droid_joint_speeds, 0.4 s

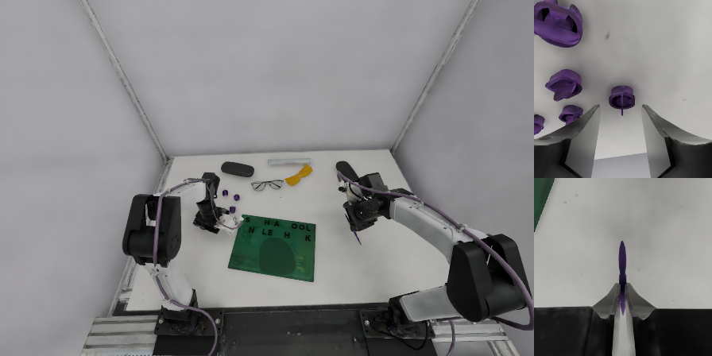R joints 13 83 54 -39 -7 -11, 282 -229 85, 34 19 -92, 43 -90 -3, 6. L joints -6 105 65 -48 0 106, 328 310 29, 0 0 -100, -93 37 0, 44. Camera -115 52 825, 64 3 -76, 1 -100 -3

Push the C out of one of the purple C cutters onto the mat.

[-0.05, -0.27, -0.36, 0.64, -0.35, -0.15, 1.00, 0.01, 0.01, 0.02, -0.02, 0.00, -0.01, 0.54]
